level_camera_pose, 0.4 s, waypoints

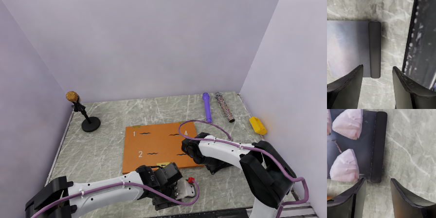R 230 755 320, 70 68 22, 33 -4 -94, 35. L -16 753 176, 35 94 1, 12 -4 -99, 43. Camera 808, -2 75 67, 100 3 0
R558689330570568522533496406035 L496688294535594501512496401043

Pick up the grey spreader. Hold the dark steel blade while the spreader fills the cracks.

R557692331570569522532498405034 L496691295535594502512497401043
